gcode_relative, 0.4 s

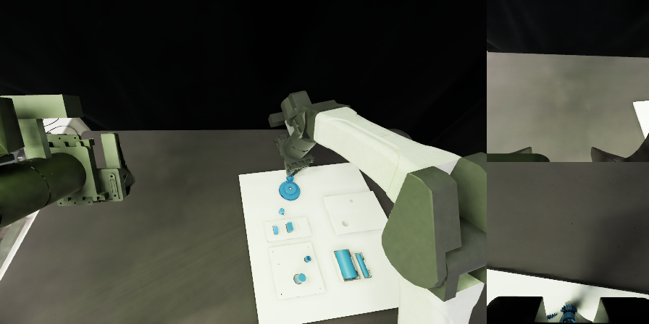R 448 -145 38, 26 6 -96, 23 -97 0, 13. L 333 245 234, 74 -1 -67, -1 -100 0, 72. Camera 142 13 564, 56 -3 -83, -5 -100 0

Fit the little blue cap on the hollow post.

T1 G91 G1 X0.6 Y0.1 Z0.9 A0.0 B0.0 C0.0 S0.0
